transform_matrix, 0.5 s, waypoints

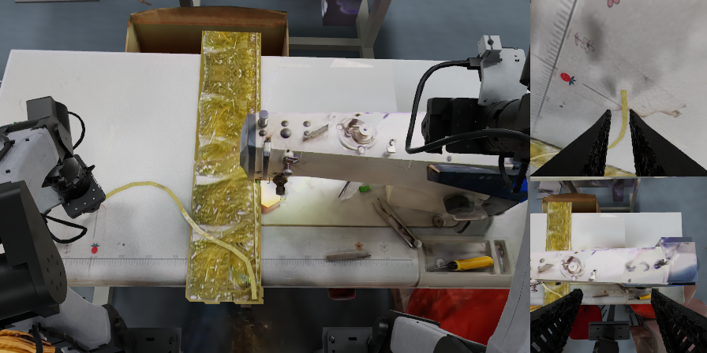R 275 -276 322, 47 -2 -88, -2 -100 1, 93. L 264 309 34, -2 0 -100, 81 58 -2, 26. Camera -21 15 845, 39 -4 -92, -1 -100 4
right matrix: 0.881 -0.023 0.473 0.275 -0.017 -1.000 -0.017 -0.276 0.473 0.007 -0.881 0.322; gripper: 0.093
left matrix: -0.580 0.815 -0.020 0.264 0.815 0.580 -0.004 0.309 0.008 -0.018 -1.000 0.034; gripper: 0.026

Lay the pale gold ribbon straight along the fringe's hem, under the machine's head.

right matrix: 0.881 -0.023 0.473 0.275 -0.016 -1.000 -0.017 -0.276 0.473 0.008 -0.881 0.322; gripper: 0.094
left matrix: -0.604 0.797 -0.010 0.267 0.797 0.604 -0.003 0.314 0.004 -0.010 -1.000 0.011
